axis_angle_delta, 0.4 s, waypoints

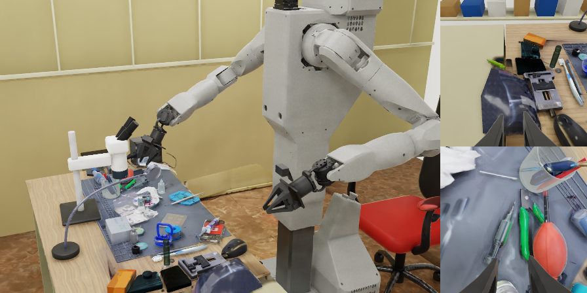R 584 -295 110, 54 17 -82, 70 -64 33, 28. L 400 479 215, 91 0 -42, -1 -100 0, 18. Camera 1053 1680 908, -36 -87 -34, -92 38 0

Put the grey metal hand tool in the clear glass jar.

right position: -0.8 -0.5 -2.7; rotation: 0.66 0.22 -0.71 17.2; gripper: 2.9
left position: 0.0 0.0 0.0; gripper: 1.7
